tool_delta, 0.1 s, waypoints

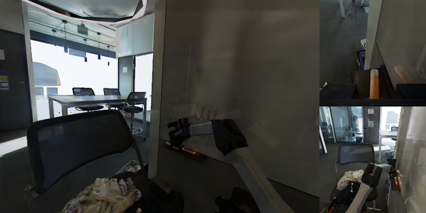R 110 407 856, -45 54 71, 79 -12 59, 14. Camera 537, 1 15 99, 100 -5 0

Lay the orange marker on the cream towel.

R532497475501505500486
